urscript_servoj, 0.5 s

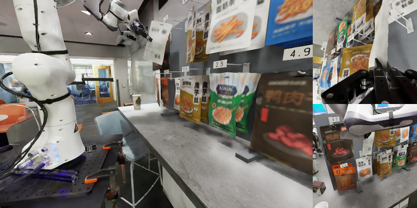R joints 7 -3 55 -90 -46 83 93, 414 360 549, 59 -45 -68, 60 80 -2, 7. Camera 316 -531 291, 13 97 -19, 99 -14 -3
servoj([0.1182, -0.0486, 0.9526, -1.5784, -0.7957, 1.4458, 1.6208])
rq_move(234)

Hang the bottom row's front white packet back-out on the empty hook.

servoj([0.1981, 0.0814, 0.9999, -1.6997, -1.1945, 1.3293, 1.8496])
rq_move(235)
